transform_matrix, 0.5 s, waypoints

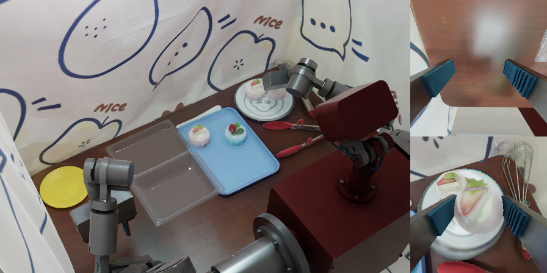R 601 -327 78, 55 -18 -82, -32 -95 -1, 59. L 369 381 89, -1 -1 -100, 1 -100 1, 74. Camera -305 516 1274, 54 -34 -77, -53 -85 0
right matrix: 0.772 -0.324 0.548 0.601 -0.272 -0.946 -0.177 -0.327 0.575 -0.012 -0.818 0.078; gripper: 0.059
left matrix: 1.000 0.012 -0.008 0.369 0.012 -1.000 -0.013 0.381 -0.008 0.013 -1.000 0.089; gripper: 0.074

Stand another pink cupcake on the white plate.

right matrix: 0.772 -0.328 0.544 0.600 -0.271 -0.945 -0.185 -0.328 0.575 -0.004 -0.818 0.048; gripper: 0.055
